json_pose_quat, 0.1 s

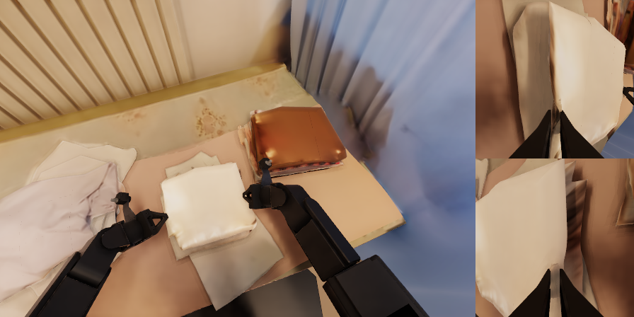R 455 2 83, 30 60 -74, 24 -80 -55, 9. L 386 249 91, 53 -47 -71, 19 -75 64, 9. Base. Camera 218 26 710, 51 0 -86, -1 -100 -1
{"right": {"position": [0.455, 0.002, 0.083], "rotation": [0.307, -0.931, -0.069, -0.185], "gripper": 0.009}, "left": {"position": [0.386, 0.249, 0.091], "rotation": [0.305, 0.905, 0.184, 0.233], "gripper": 0.009}, "base": [0.000, 0.000, 0.000]}

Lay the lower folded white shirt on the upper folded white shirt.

{"right": {"position": [0.455, 0.003, 0.072], "rotation": [0.309, -0.929, -0.069, -0.189], "gripper": 0.000}, "left": {"position": [0.386, 0.252, 0.080], "rotation": [0.302, 0.906, 0.183, 0.234], "gripper": 0.000}}
